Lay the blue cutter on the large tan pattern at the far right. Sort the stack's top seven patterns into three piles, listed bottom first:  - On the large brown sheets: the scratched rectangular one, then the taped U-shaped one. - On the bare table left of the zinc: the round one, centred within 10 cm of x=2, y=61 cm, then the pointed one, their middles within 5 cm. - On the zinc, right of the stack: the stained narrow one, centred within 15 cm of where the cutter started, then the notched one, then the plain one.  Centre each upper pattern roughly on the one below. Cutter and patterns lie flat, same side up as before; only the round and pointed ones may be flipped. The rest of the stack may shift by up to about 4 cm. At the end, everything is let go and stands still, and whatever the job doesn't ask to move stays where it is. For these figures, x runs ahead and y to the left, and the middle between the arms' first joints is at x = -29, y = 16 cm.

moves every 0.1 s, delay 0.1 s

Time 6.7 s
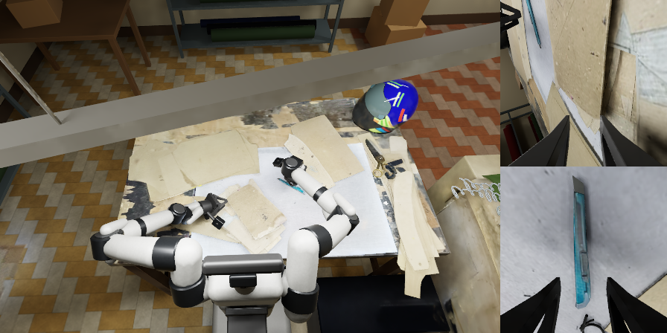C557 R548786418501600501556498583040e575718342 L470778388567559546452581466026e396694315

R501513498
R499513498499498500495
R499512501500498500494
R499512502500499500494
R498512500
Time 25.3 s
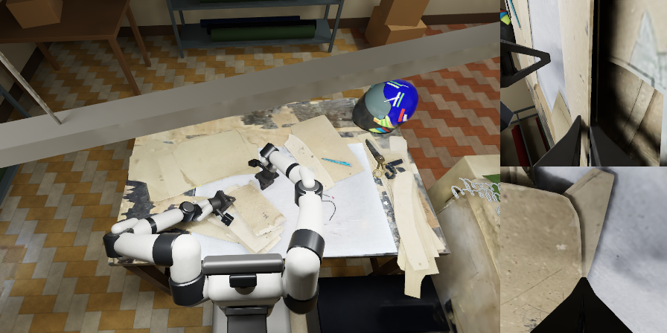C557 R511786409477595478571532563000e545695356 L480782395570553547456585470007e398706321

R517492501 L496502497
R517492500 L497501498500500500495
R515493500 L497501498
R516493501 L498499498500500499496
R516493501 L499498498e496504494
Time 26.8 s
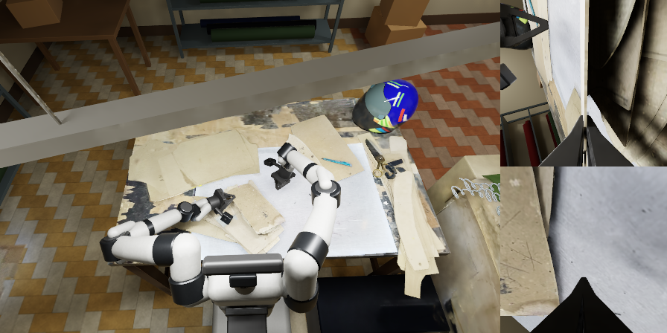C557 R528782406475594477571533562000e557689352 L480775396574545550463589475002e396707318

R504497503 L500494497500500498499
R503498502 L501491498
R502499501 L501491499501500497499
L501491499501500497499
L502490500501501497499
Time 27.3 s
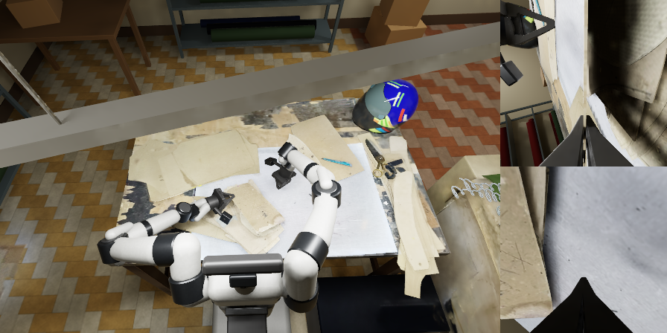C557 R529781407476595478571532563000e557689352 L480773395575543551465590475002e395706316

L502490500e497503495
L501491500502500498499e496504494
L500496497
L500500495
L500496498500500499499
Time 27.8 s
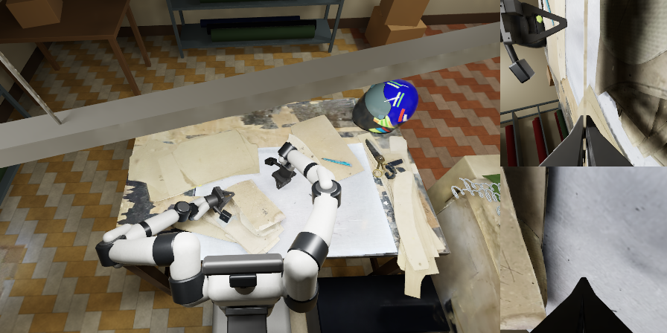C557 R529781407476595478571532563000e557689352 L480770395576540551467592477002e395707315

L501494498
L500494498501500498499
L501493498e497504495
L500493498501500498499e497504494
L500495497
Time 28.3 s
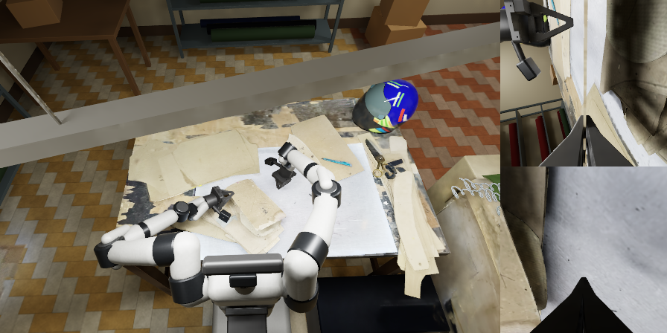C557 R529781407476595478571532563000e557689352 L479767395576538553469593479002e394707314

L500499495500501499499
L502498497
L503498497
L502498498
L502498498
L502498498
L502498499
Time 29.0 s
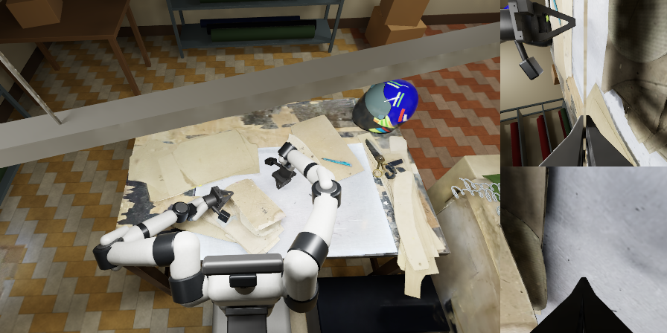C557 R529781407476595478571532563000e557689352 L479767395577537552470593479002e393707313

hold
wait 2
L488500508500497500499
L474500517499493500499
L464501523499490501499
L474503515500493501499
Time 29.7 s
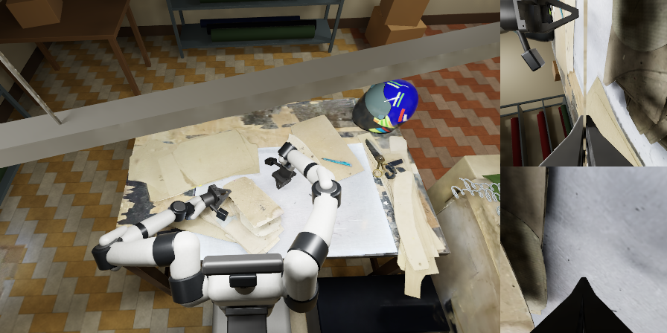C557 R529781407476595478571532563000e557689352 L474766397575536555471593477002e393706312

L477502514500493501499
L471501520499491501499
L463501526500489501499e497502495
L473502517500492501499e497505495
L476507512498493501499
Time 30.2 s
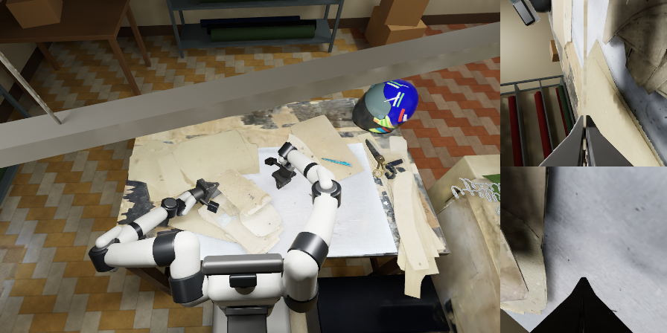C557 R529781407476595478571532563000e557689352 L461764406567536565474593476002e392705311

L472509514497491501499
L463504523499489501499
L474502517499492502499
L475502516499493502499
L471502518499491501499
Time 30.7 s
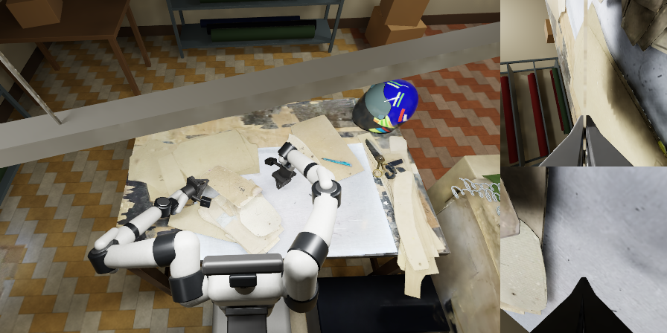C557 R529781407476595478571532563000e557689352 L450767411560538571477593470002e391706310

L461502524499489501499
L475502516499493501499e499507498
L476503515499493501499e499509499
L475504516499492500499
L467509517497490500499
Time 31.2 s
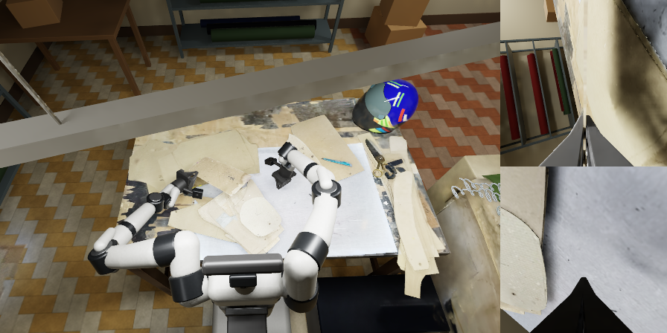C557 R529781407476595478571532563000e557689352 L436766420549537579481593468002e391707310

L475504514498493501499
L477502514499493501499
L473501519499491500499
L464501524499489501499
L475501516499493501499
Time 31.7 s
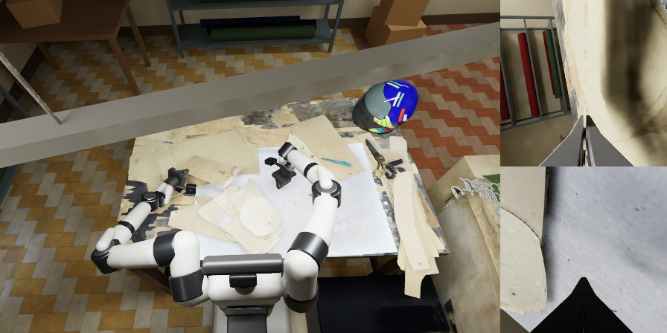C557 R529781407476595478571532563000e557689352 L422768427538539584485592464002e392710312

L477500515499493500499
L471501519499491500499
L464501523499489501499e504513506
L477500515499493500499e503510503
L479504513499493500499
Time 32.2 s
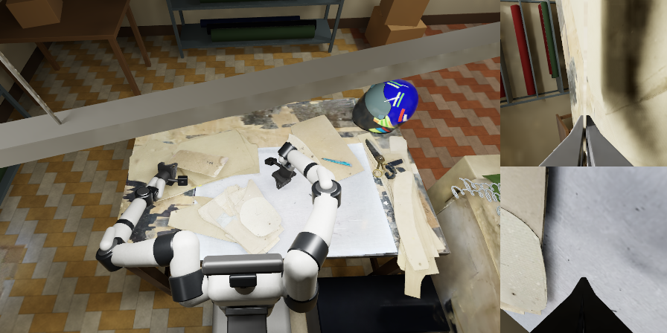C557 R529781407476595478571532563000e557689352 L411766435529539588489592463002e393713314

L472509515498491500499
L468506518499491501499
L475511515499493501499
L483521511499495500499
L492526503495497500499
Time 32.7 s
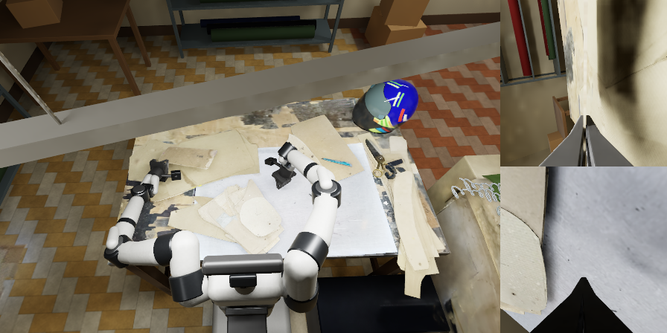C557 R529781407476595478571532563000e557689352 L397772441517540590493592461002e396719318

L497529495492498500499
L498527493492500501499
L497527493492500502499
L498526494492500502499
L499529493491499502499
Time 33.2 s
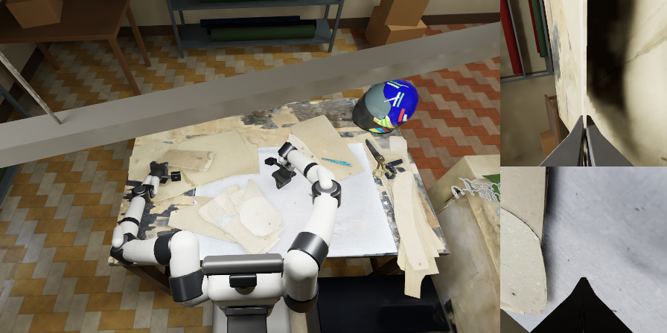C557 R529781407476595478571532563000e557689352 L396777442516544588493590456003e398722320

L500529492491499502499
L500530491491500502498
L499530492490500502514
L500529492489500502506
L502521494492500501509
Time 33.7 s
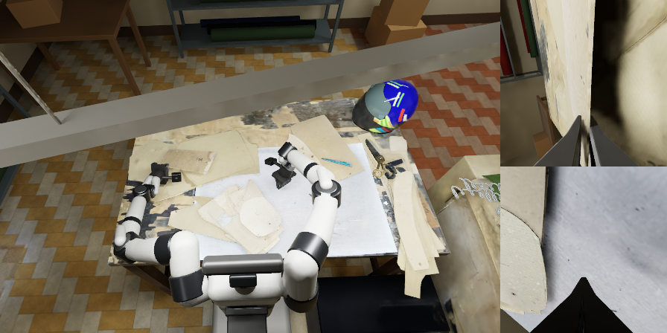C557 R529781407476595478571532563000e557689352 L396783441515551585492586449009e400723322

L502506500
L499504497498500500511
L497502495499499501508
L497502491499499501505
L495501488
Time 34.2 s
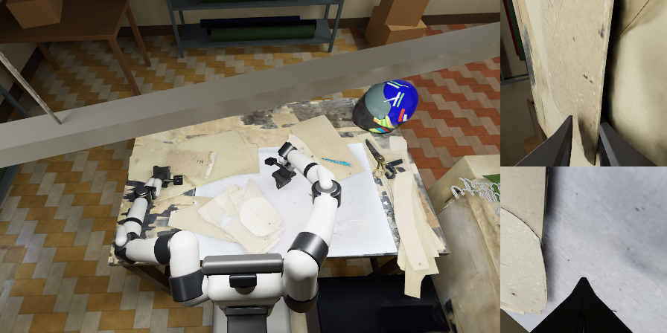C557 R529781407476595478571532563000e557689352 L397786439516555582491584446021e400723321

L493499486
L492498485
L493488487
L493481489
L490472482
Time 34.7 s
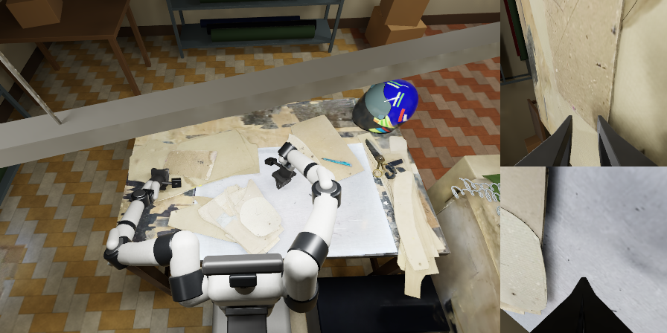C557 R529781407476595478571532563000e557689352 L397782433516555582491584446022e395717315

L489466475
L486461471
L484458472
L484459472
L485460472
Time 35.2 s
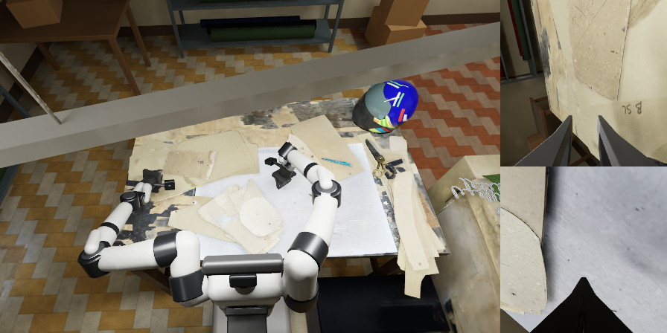C557 R529781407476595478571532563000e557689352 L395765421517555582491583446022e389697305

L486459472
L488458473
L492474484
L495491494
hold
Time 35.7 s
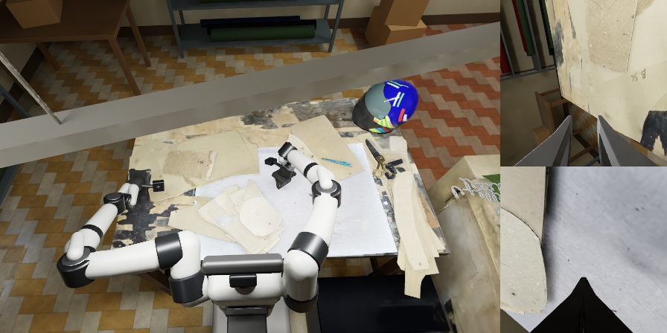C557 R529781407476595478571532563000e557689352 L391747410514555583490584446022e391678296

L500504498
L499504498
L499504499
L499503499
hold
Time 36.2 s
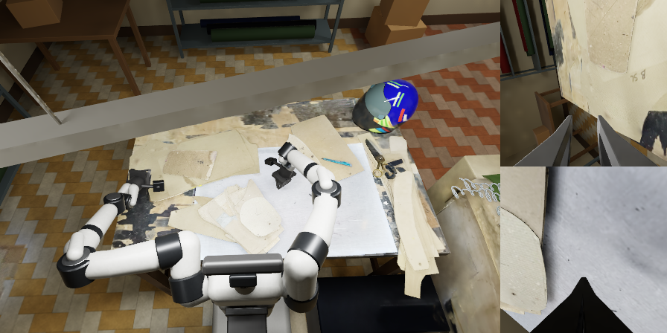C557 R529781407476595478571532563000e557689352 L391747410514555582490583446022e391678296

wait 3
L503504499e500501501
L511513496498501500500e499504501
L523527491496503500500e499508503
L537539486495505500500e499513505
L550546482494506501500e500516507
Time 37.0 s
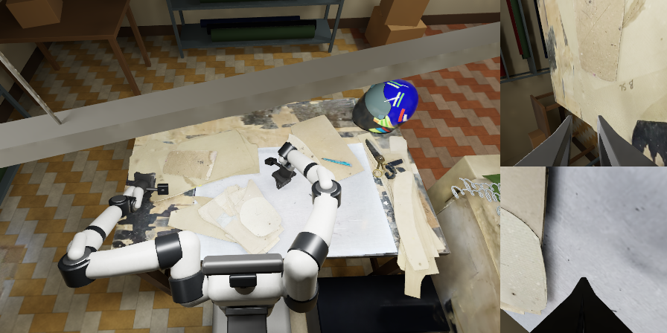C557 R529781407476595478571532563000e557689352 L397755407516558580490581443022e390680297

L563544479495509501500e501518509
L575537478497511501500e502518511
L580528476499513501500e503517512
L587524469500514500500e504518513
L589515465502515500500e505517515
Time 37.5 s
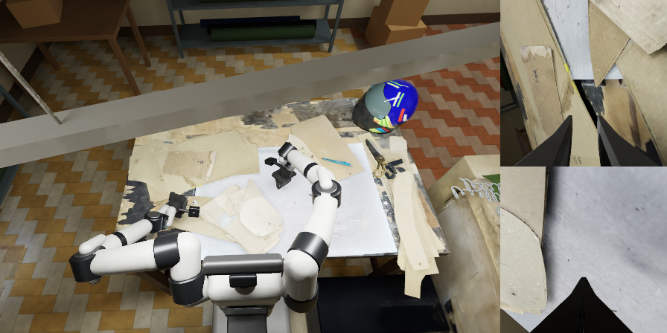C557 R529781407476595478571532563000e557689352 L431780393528567569479574436022e391689301

L587505463504516500500e507515515
L582496462505515499500e507513516
L574489462506514498500e508511515
L565485463506513497500e508509514
L553483467506511497500e507507512
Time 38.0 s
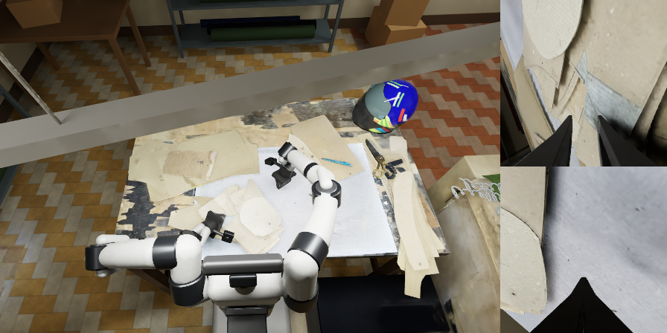C557 R529781407476595478571532563000e557689352 L472783372545564562465576446022e394696308

L541483473505509497500e506505510
L530485480504507498500e505503508
L517489490504504499500e503501505
L507493498e502500503
L501496502
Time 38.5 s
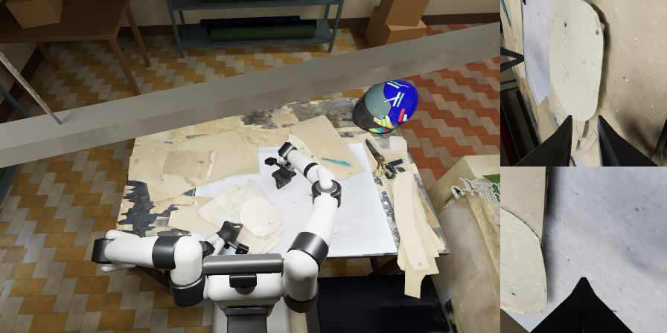C557 R529781407476595478571532563000e557689352 L488778360555560558461580455022e396698312

L500496503
L500497502
L500498502
L500498502
L500498501
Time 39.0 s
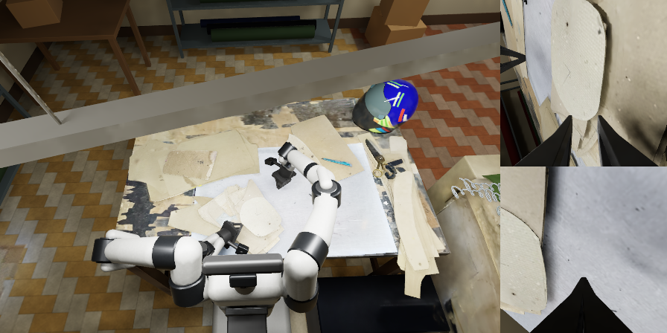C557 R529781407476595478571532563000e557689352 L488777361555559559461581456022e396698312

hold
hold
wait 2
R499501494
R499502488
R499503484
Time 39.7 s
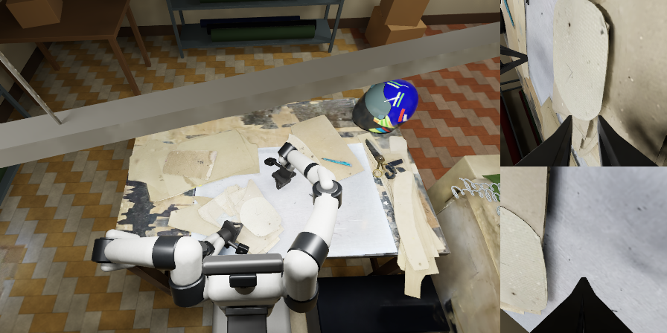C557 R528781406476595478570532563000e558689351 L488777361555559559461581456022e396698312

R502504484
R502504485
R501504484
R501505483
R501505482
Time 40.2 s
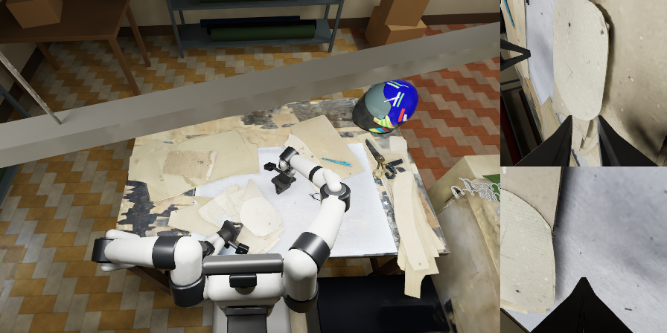C557 R528782400476595479570532564000e564688348 L488777361555559559461581456022e396698312

R501505482
R500505484
R500505484
R500505484
R500505484
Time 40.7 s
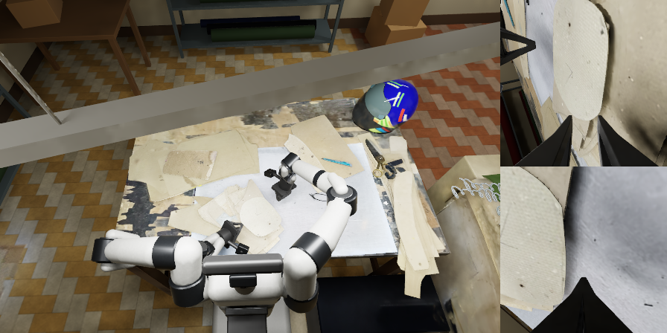C557 R528784392477595479571532563000e568688346 L488777361555559559461581456022e396698312

R500504485
R500504486
R499503490
R499503490
R499503490
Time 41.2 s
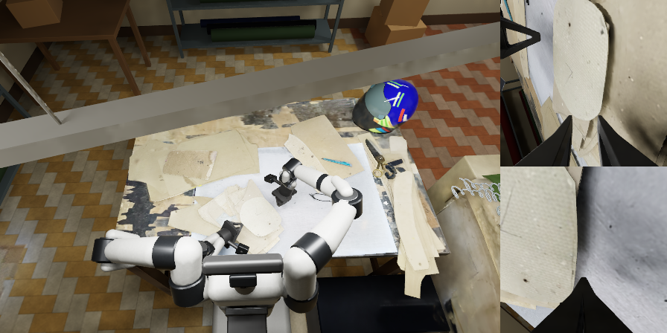C557 R528785387477595479571532563000e571687344 L488777361555559559461581456022e396698312

R499504489
R499504491
R499503491
R499503492
R499503492
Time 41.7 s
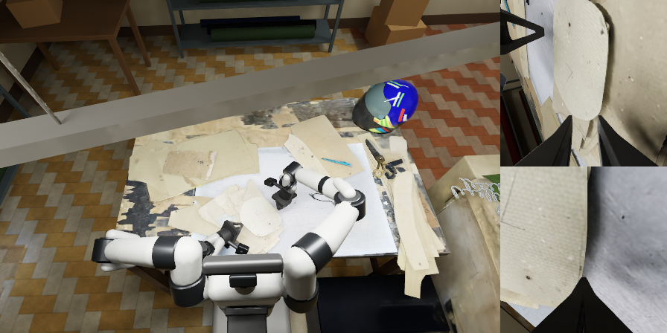C557 R528786383477595479571532563000e573687342 L488777361555559559461581456022e396698312

R499503493
R499502493
R499503495
R499504495
R499504494
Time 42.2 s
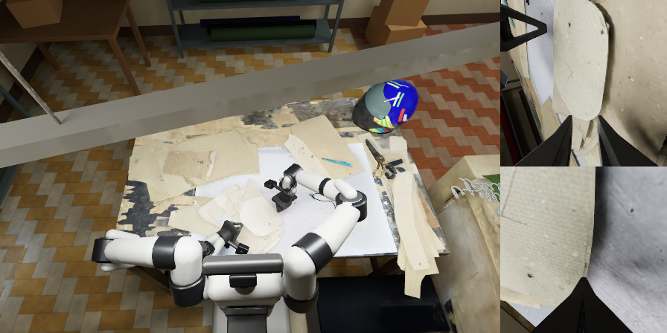C557 R528787381477595479571531563000e574687341 L488777361555559559461581456022e396698312

R499504494
R499504494
R499504495
R499505496
R499505498
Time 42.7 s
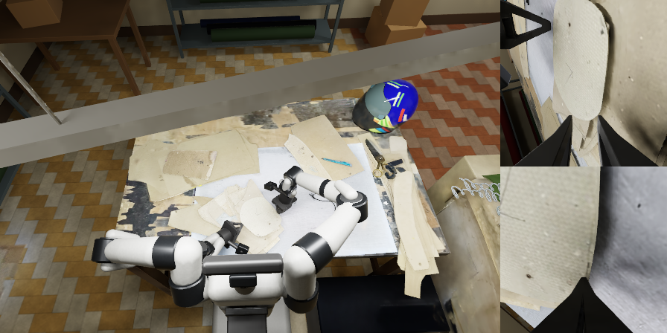C557 R528788379477595479571532563000e574688341 L488777361555559559461581456022e396698312

R499506498
R500506499
R500504498
R500502499
R500502499
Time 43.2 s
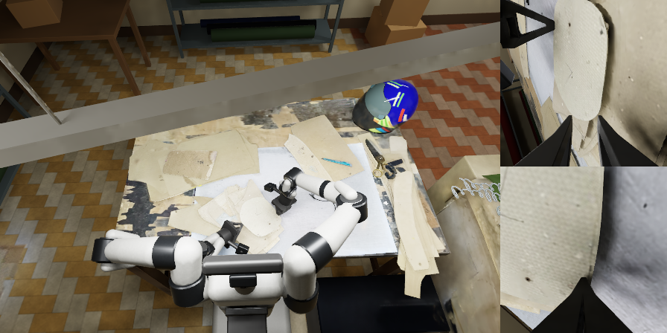C557 R528790379476595478570533563000e574689341 L488777361555559559461581456022e396698312

R500502499
R500502499
hold
hold
hold
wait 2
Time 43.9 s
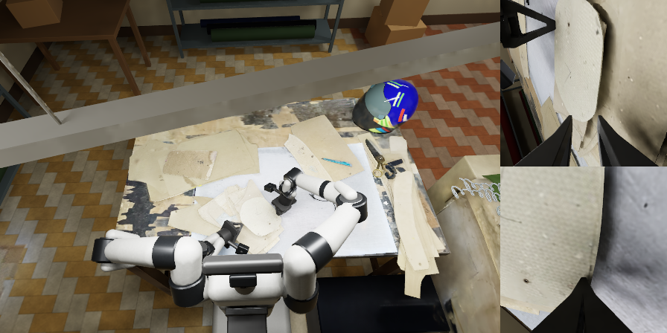C557 R528790379476595478570532563000e574689341 L488777361555559559461581456022e396698312

hold
L501505504501502499500
L502509508502505498500
L501508508501504498500
L501508507501504498505
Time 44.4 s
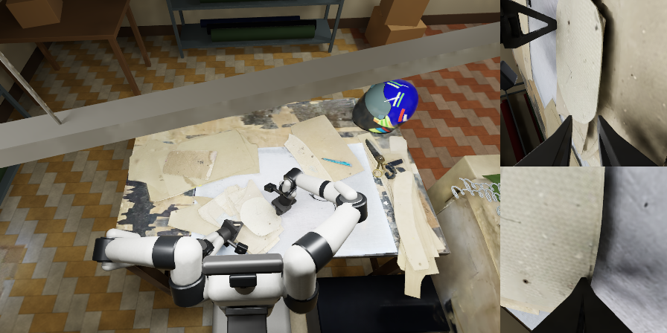C557 R528790378476595478570532563000e574689341 L488778364558556559460583460022e396699313

L503510506501506497505
L500509507501504499500
L502508506501504498500
L503510508501506497500
L501509508501504498500
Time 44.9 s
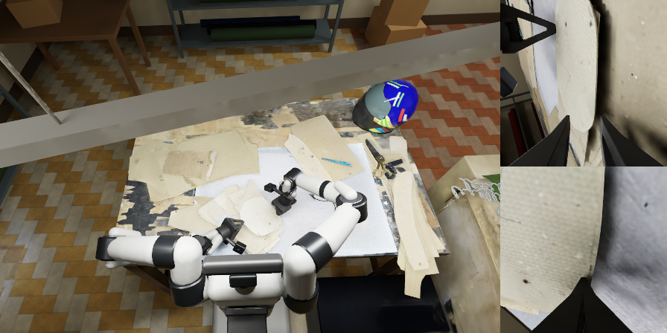C557 R528790378476595478570532563000e574689341 L489781366564553556460585465026e397701315

L503505506e498511498
L507504504500502499500e498513498
L508505503
L506507502
L507505506
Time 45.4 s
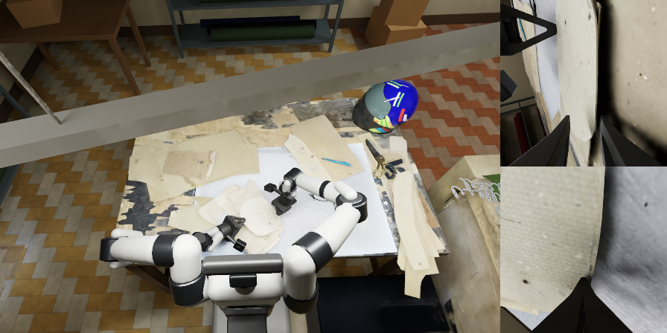C557 R528790378476595478571532563000e574689341 L491783369567550555461586468026e397705316

L507504507
L502507503499500501486
L497508501499499501486e498509495
L495508500499499501487e496508493
L495507497
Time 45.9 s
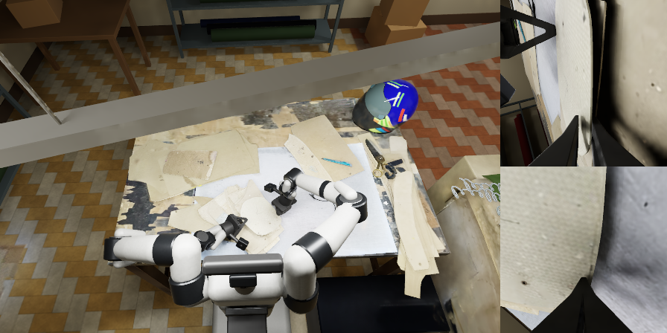C557 R528790378476595478571532563000e574689341 L493785371567550555461587468010e398709317

R501496501 L498503496499501500493
R502493502 L498502497499501500494
R503490506 L498501498498500501495
R503488511 L498500498
R505491510 L498501499
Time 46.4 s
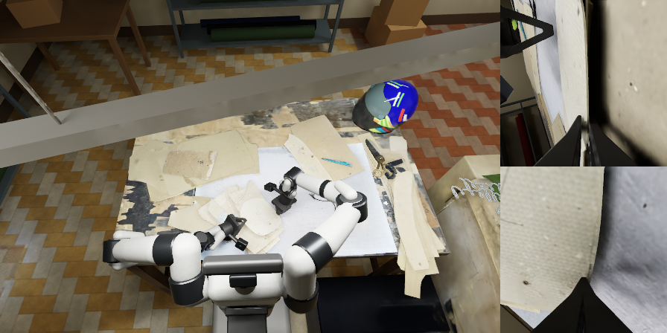C557 R528789379476594478571533563000e574688341 L492784370568549555462587469006e397709315

R503491512 L498502499499500501496e497503494
R501492512 L498501499e496504493
R502491517 L498502498499500500496
R501491516 L498502498
R501492515 L499500498499500499497
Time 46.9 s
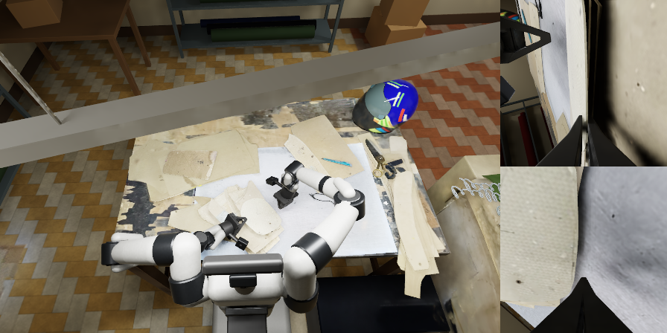C557 R530786385476595478571533563000e572687343 L493782371568548556463588470005e396710314

R500493510 L499501499
R501493510 L499499499500500499497
R501493512 L500497500
R502492516 L500495500
R501491516 L500495501500500499498
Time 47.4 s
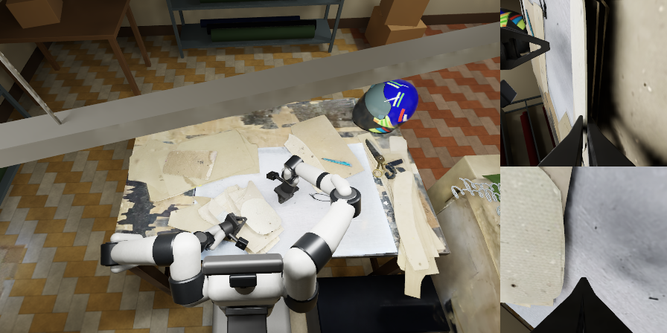C557 R531784391476595478571533563000e570687345 L493780370569546556464589470004e396709313

R501491515 L500496502
R501491515 L500495502500500499498
R500494510 L500496502
R499496504 L499494501500500499499
R499497501 L499491501501500499499e496498494
